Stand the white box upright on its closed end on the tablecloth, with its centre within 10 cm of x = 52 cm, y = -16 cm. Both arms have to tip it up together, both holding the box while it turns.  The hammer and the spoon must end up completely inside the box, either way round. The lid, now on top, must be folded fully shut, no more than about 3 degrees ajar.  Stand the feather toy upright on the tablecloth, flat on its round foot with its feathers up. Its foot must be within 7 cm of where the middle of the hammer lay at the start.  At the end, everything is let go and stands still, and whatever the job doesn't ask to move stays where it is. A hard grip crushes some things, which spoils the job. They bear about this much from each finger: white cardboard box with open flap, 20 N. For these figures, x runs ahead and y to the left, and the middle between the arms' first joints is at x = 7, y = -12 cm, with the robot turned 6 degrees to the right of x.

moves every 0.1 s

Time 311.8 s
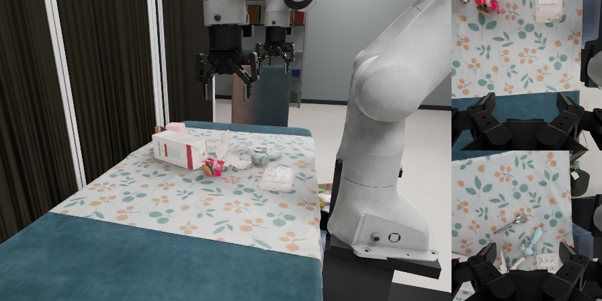C520 R546534553498600500592501462085e656451507 L500537432503600500594497466085e609450392

R495503500499501499500 L497503505499495499500
R490505499497502499500 L493505509498491497500
R484509499495503498500 L488509517497483495500
R478512498493504497500 L483513524496478492500
R473516497492505496500 L478517529495475490500
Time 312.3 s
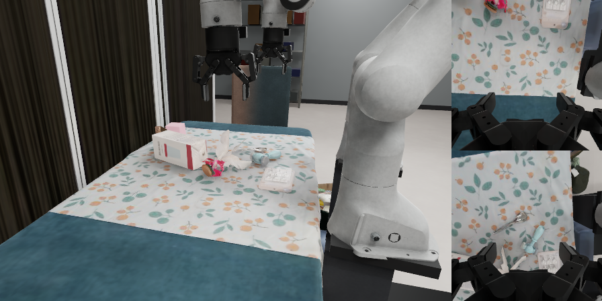C520 R543536553499600497592500460085e652449509 L499538436506600498598494481085e604448394

R469517497491505495500 L475519530494474489500
R467519497490505495470 L474520530494473488500
R465519497490506495470 L474520530494472488500
R465519497489506495473 L475519530494472488500
R465518497490506495483 L477518530495472488500
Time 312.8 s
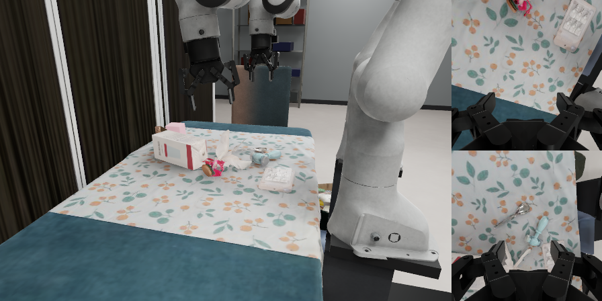C520 R533541552503599487589491456059e637444515 L491544445516599496598484514085e586443403

R465518497490506495492 L478517530495472487500
R465518497490506495500 L479516530494472487500
R465518497490506495500 L479515530494472487500
R465519497490506495500 L479515530494472487500
R466519497490506495500 L480516531495472487500
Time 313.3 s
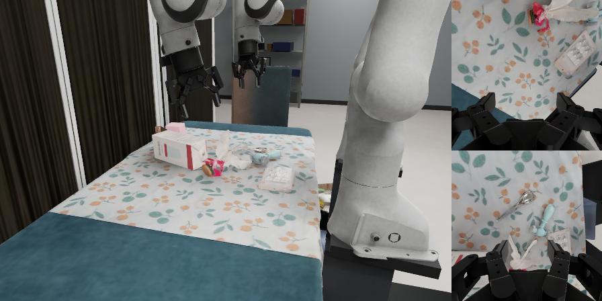C520 R523547552506597476586483452054e622442522 L484550455528596499585476547085e568443410

R466518497490506494500 L480516530495473487500
R467518497490506494500 L480516530495473487500
R467517496489506494500 L480516531494473487500
R468517496489505493500 L480515531494472487500
R469517496489505493500 L480515532495472487500
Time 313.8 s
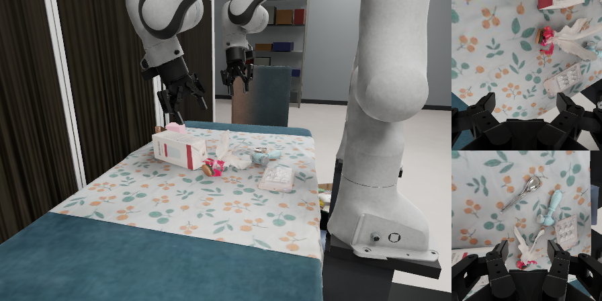C520 R512553551508594466582475449054e607444527 L477555465538593505561471574085e553446415

R469517496489505493500 L480515532495473487500
R468517496489505493500 L480515532495473487500
R468517496489505493500 L480516531495473487500
R468517496490505494500 L480516532495473487500
R468517496490505494500 L480516532495473487500
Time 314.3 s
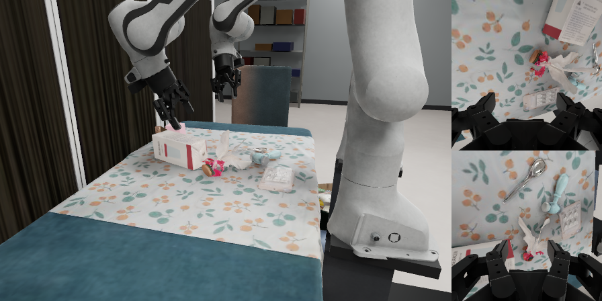C520 R502558550510589456578465448054e593448533 L470560475544588515529470591085e540452419

R468517497490505494500 L479516532495473487500
R469517497490505493500 L479516532494474487500
R468517498489505493500 L479516532494474487500
R468517498489505494500 L478516533494474487500
R468517499489505494500 L478517534495474487500
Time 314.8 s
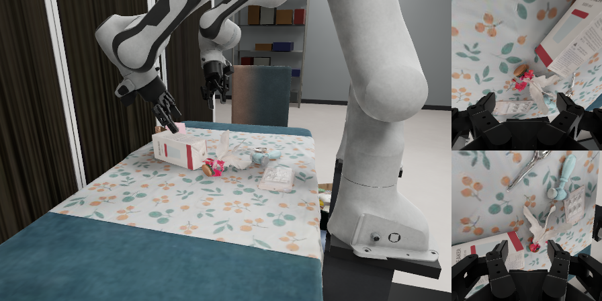C520 R491564549511584446573456447054e581455537 L463566486548584526493474596085e530459422

R468518499490505494500 L477517535495474488500
R468517498490505494500 L476518535494473488500
R467517497490505494500 L475520536494473489500
R467517497489505495500 L473521536494473490500
R467517497489505495500 L473522537494473490500
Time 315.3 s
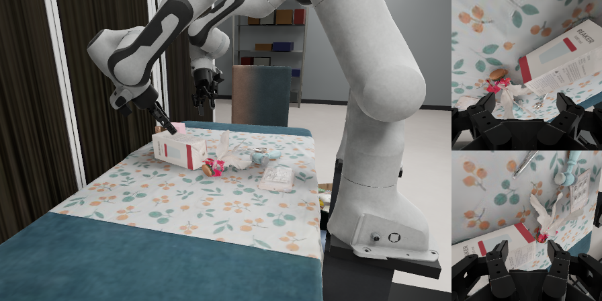C520 R481570548511578438568449448054e570464542 L456571497548580537459483590085e523466426

R467517497489505495500 L473522537494473490500
R468516497490504495500 L474521535495475491500
R471514497491504495500 L476519531495478492500
R475511497491503496500 L479516527496481493500
R481507498493502496500 L484512520497486495500
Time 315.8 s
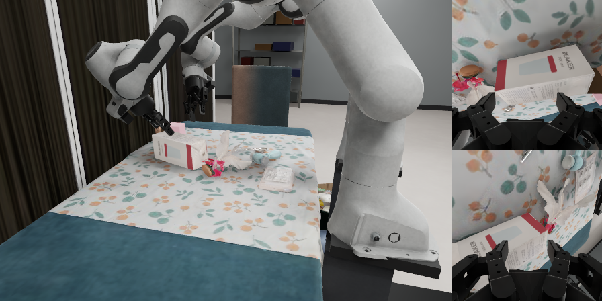C520 R473575548511572432564442449054e562474546 L449576507544577546434493575085e518473430

R484506499494502497500 L486510517498488496500
R486505499494502497500 L487509515498490496500
R487504498494502497500 L488509514498490497500
R488504497494502497500 L488510514498491497500
R489504497494502498500 L489510514498492497500
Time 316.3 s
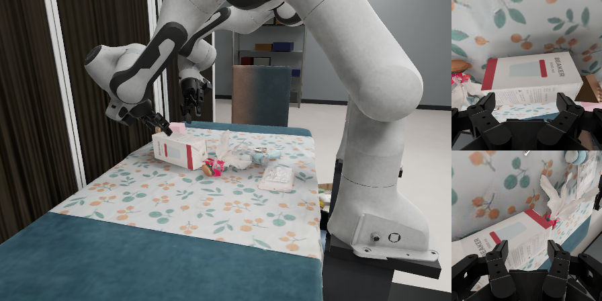C520 R469576548511570430562440450054e559479548 L446578510541577549426496568085e516475431

R489504497494502498500 L490510514498492497500
R490504497494502498500 L490510514498492497500
R492503498495502497500 L491509512498493498500
R493502498496501498500 L493507510498495498500
R495501498496501498500 L494506508499497499500
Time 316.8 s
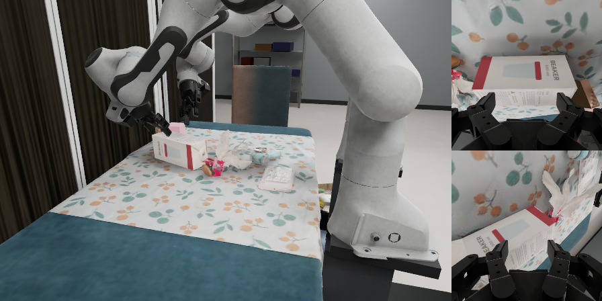C520 R467578548511569428561438450054e558482549 L445579512540577550422499563085e516477432

R496501497496501498500 L495505507
R497500497496501498500 L495505506
R497500497496501498500 L495505505
R498501498497501499500 L496505505
R498501499 L498504504
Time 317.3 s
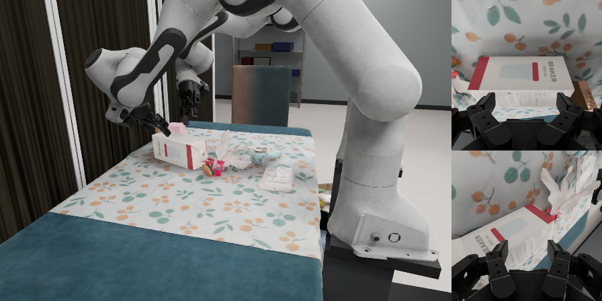C520 R466578547511567426560436451054e557483550 L444580514539577551421500562085e515478433

L499502502
hold
hold
hold
hold
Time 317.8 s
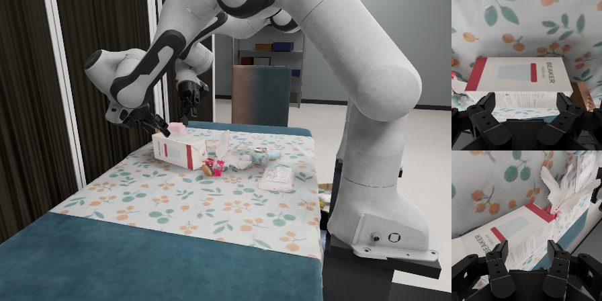C520 R466578547511566426560436452054e557484550 L443581514539577551421500561085e515479434

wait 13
R500507499 L502506501
R499513498 L502512502
R497524496 L503522504
R494534495 L502532506
R491543494 L501539509
R489546494 L501544510
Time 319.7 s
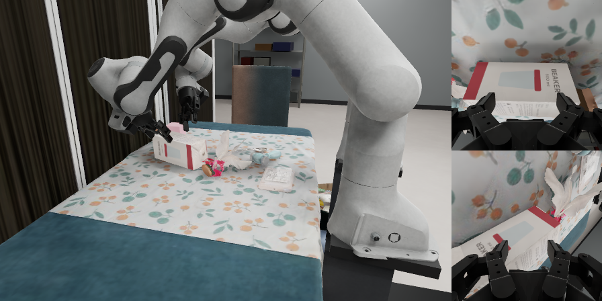C520 R466585546512566426558435452054e555487551 L445587514540577550420502561085e514481435

R487546494500499502500 L500545511
R485542495 L499541511
R484532498500499503500 L497532510
R482521497500499503500 L498520513
R481512495501499504500 L498511516502501502500
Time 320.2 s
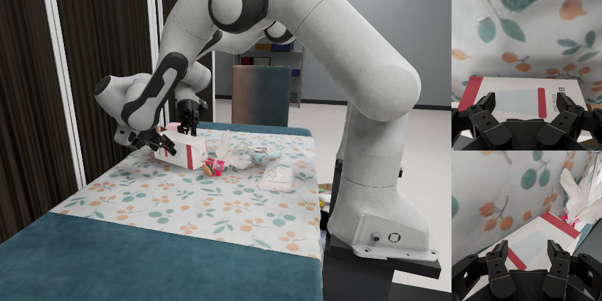C520 R465596543514565426558434452054e552494551 L447599516540577550420503560085e512486437

R480507492501499504500 L499506518502501502500
R480506491501499503500 L500504519502501502500
R483507493 L499505515
R484508494 L499505514
R485509495 L499505513
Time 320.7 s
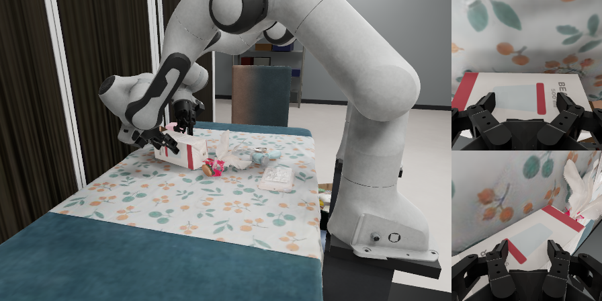C520 R462596540514566426560435453054e551495550 L449598519540577550421502561085e512486438

R485508495 L499505512
R484508493 L502505515
R483508490 L504505517
R482508489 L506505518
R483508489 L506505518
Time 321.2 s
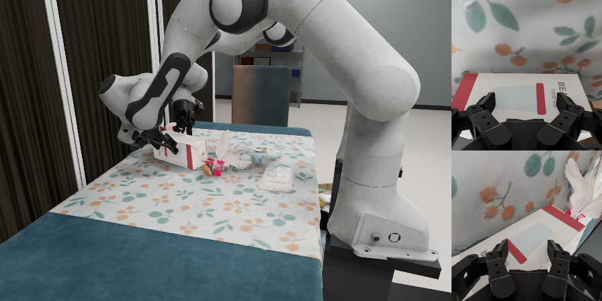C520 R461596540514566426560435453054e551496550 L448598519539577550420501561085e512486438

R484508489 L507505518
R485508489 L507505518
R485508489 L508505517
R485508489 L508505517
R485508489 L508505517
R485508489 L508505517
R485508489 L508505517
R487502489501501504500 L508498516504500502500
R489495490502501508500 L508491515506500504500
R491485489504501513500 L511482514511500508500
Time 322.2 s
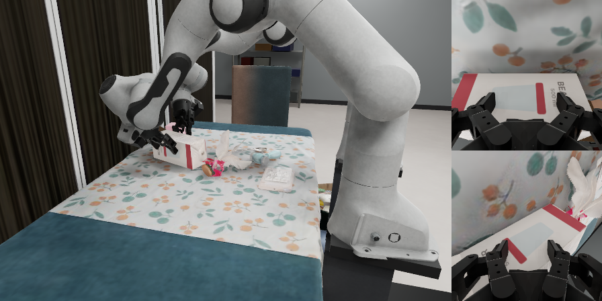C520 R460595541512567427561437452054e552494549 L447598520537577552420498560085e513485438

R496476487505501518500 L514473513514500510500
R502472484506501522500 L520468511518501513500
R507470482507501525500 L525466508521502514500
R512472479507501527500 L530468506522503516500
R515474478508500527500 L533470505522505516500
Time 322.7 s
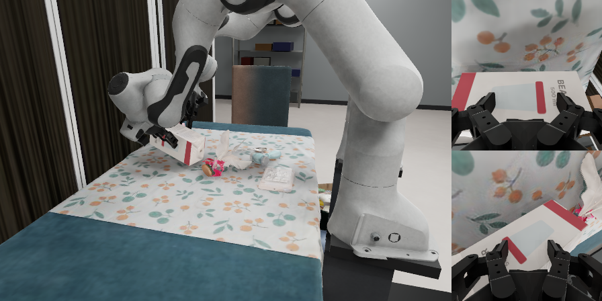C520 R460586541492574433575460447054e560477545 L447589520521569569421471553085e517475432

R517477478508500528500 L535473506521506517500
R518479480508500528500 L535474507521507518500
R518480481508499528500 L536476508521507518500
R519481482508498528500 L536477509521508518500
R518483482508498528500 L536479510520508519500
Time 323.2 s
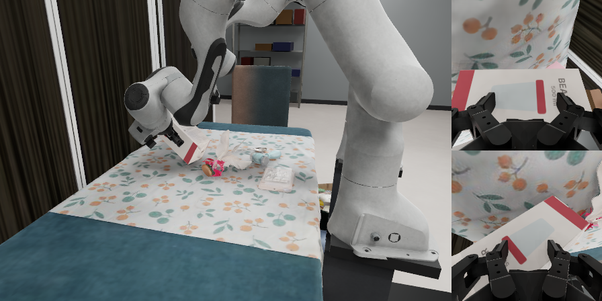C520 R465580539467573440583492445054e572462540 L453582518509553584432442544085e520468423

R518484483509497527500 L536480510520509519500
R519485483509496527500 L538481510520510519500
R519485483509495527500 L538482510521511520500
R518487483509495527500 L538484510520512520500
R518488482510494527500 L538486509520512521500
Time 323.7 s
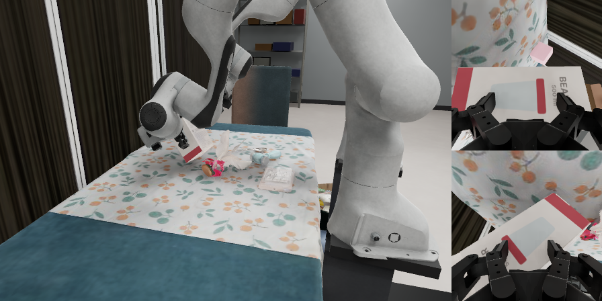C520 R472577537446564446582526448054e582455538 L460578517505535593452419533085e520466418

R518490482510493527500 L538489509519512521500
R518491482510493527500 L538491509519512521500
R518493482510492527500 L538494510519512522500
R518493482509492528500 L537496510519511522500
R519495481508491528500 L536500511519511522500
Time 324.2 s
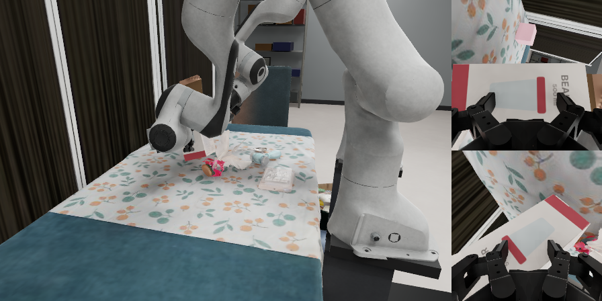C520 R480577535430551450571557459054e587452537 L469577515509519598479404521085e519467415

R519497481508491528500 L535502511519511522500
R518498481508491526500 L533504511518511521500
R517500481508491524500 L531506511516511520500
R510499481505493517500 L525505512512509515500
R507501481504493515500 L521506511510508512500
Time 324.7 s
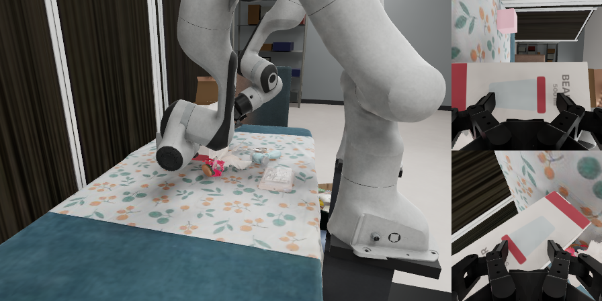C520 R487578534422537450556577470054e588452539 L476578514514507599502400506085e515471413

R504502481503493514500 L519506510509508512500
R502504481502494511500 L516509510507507509500
R500507481501495508500 L513511511506506506500
R497508482500496505500 L511512512505505504500
R496508482500496504500 L509512512504504503500
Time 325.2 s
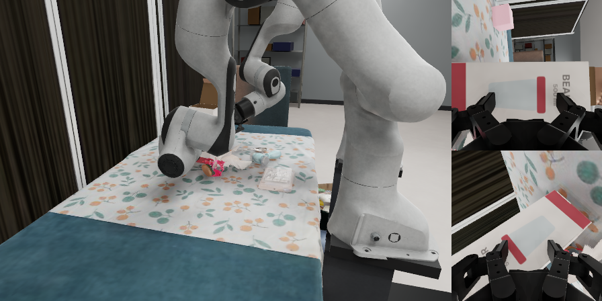C520 R489580534421533449551582473054e586454542 L479580514516505599509400503085e513473412

R495508483499496504500 L508512513504504503500
R494507483499496504500 L508511513504504502500
R494505483499496503500 L507509513504505502500
R493503484499496503500 L506507513504505502500
R492501484499496503500 L506505513504504503500
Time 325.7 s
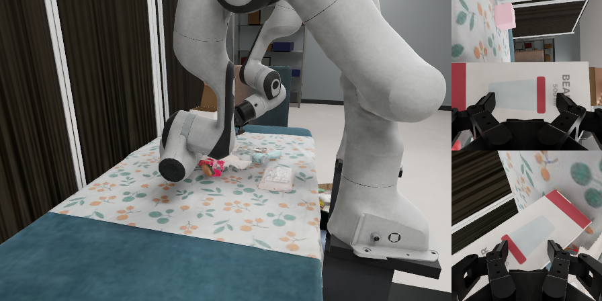C520 R490583533421533449551582473054e585455543 L479583514516504599509400503085e511475412

R492500484499496504500 L506504513504504503500
R493499484500496504500 L507504513504504503500
R493499484500496503500 L507504513504504502500
R493499484499496503500 L507504513503504502500
R493499484499496503500 L507503513503504502500
R494498483499496503500 L509502512503504502500
R496496482499496503500 L510500511503504502500
R498497481499496503500 L512502510503504502500
R499498480499496503500 L513503509503504502500
R499499480499496503500 L513503509503504502500
R499499481499496503500 L513503509503504502500
R498499481499496503500 L513503510503504502500
R498499481499496503500 L512503510504504502500
R498498481499496503500 L512503510504504502500
R498498481499496503500 L512503510504504502500
R498498481499496503500 L512503510503504503500
R498498481499496503500 L512503510503504503500
R498498481499496503500 L512503510503504503500
R498498481499496503500 L512502510503504502500
R498493481499496503500 L512497510503504502500
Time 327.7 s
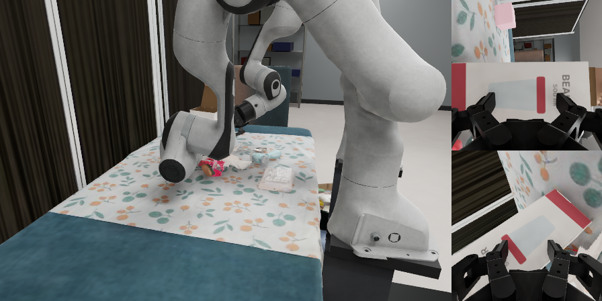C520 R490583533421533449551582474054e584455543 L479583513516504599509400502085e511475412

R499487480499496503500 L513491509503504502500
R500486480499496503500 L514491509503504502500
R500486480499496503500 L514490508503504502500
R500490479499496503500 L515494508503504502500
R500495479499496503500 L514499508503504502500
R500497480499496503500 L514501508503504502500
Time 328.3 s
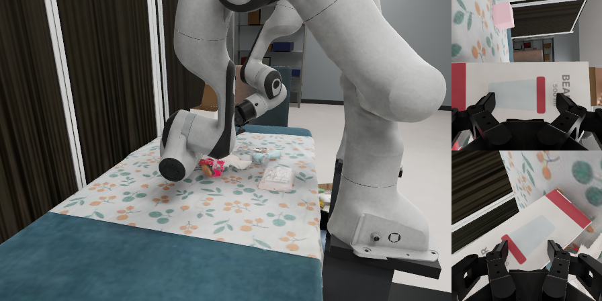C520 R490582533420533449551582474054e585454542 L480582513517504599510400502085e512475412

R499500480499497503500 L513504509503504502500
R499502480499497503500 L513506509503504502500
R498501480499496503500 L512505509503504502500
R498501481499496503500 L512505509503504502500
R497500481499496503500 L512504510503504502500
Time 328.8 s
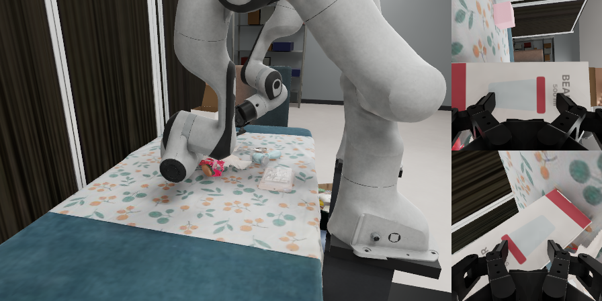C520 R491582533420532449550582473054e585454543 L480582513517504599510400502085e511475412

R497500481499496503500 L511504510503504502500
R497499482499496503500 L511504510503504502500
R497499482499496503500 L511504510503504502500
R497499482499496503500 L511504510503504502500
R497499482499496503500 L511504510503504502500
R498499485499496503500 L510504507503504502500
R500499489499496503500 L508504503503504502500
R502499496499496503500 L506504496503504502500
R505499503499496503500 L503504489503504502500
R511498515499497501500 L498498479502505504500
R516499527498498498500 L493491470501506506500
R527502529495501493500 L490487465497510511500
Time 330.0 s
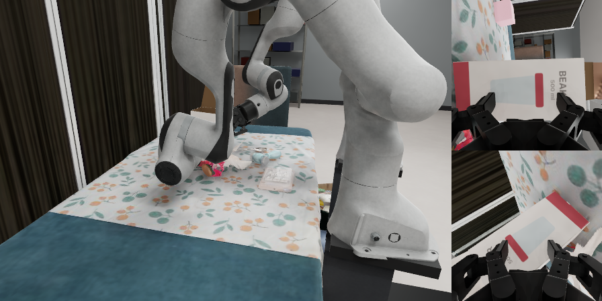C520 R494582536421532447551582472054e586454544 L480583507520505598513401502085e512474410

R535502525491503488500 L489484464494513515500
R542503512489505484495 L492484469492516518500
R547504501487505482495 L495485474491517519500
R549505495487505481500 L498488478490517519480
R551506494488505480500 L500492480489517519480
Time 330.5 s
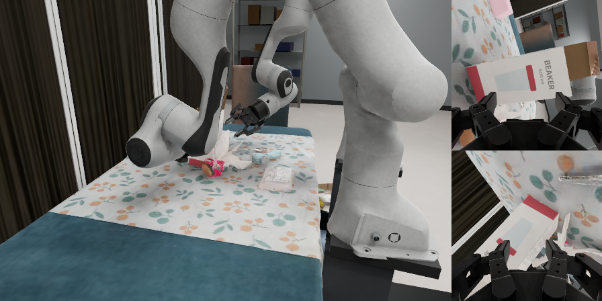C520 R507585540424538447562565456050e591452544 L477578496534520592534406508077e518467408

R551507496489506479500 L500496481488517520483
R551506497489506479500 L499499483488517521492
R551506497489506479500 L499500483488517521500
R551506497489506479500 L498501482488517522500
R551506497489506480500 L497501481488517522500
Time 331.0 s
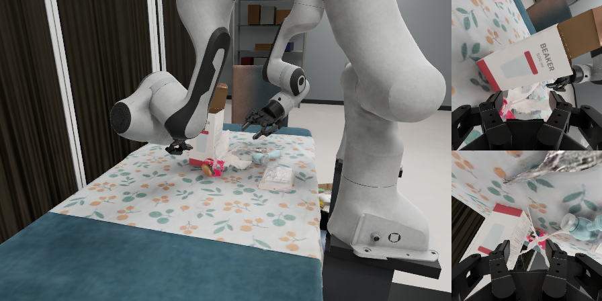C520 R524589538430547446571538441050e597448540 L477576489544541580556418512065e525461410

R550506497489506480500 L497500481488517522500
R548506498490506481500 L497500482489517521500
R543505499492505483500 L497500483490515519500
R536504499493504486500 L497501485492513516500
R525502500496502491500 L499502489494510512500
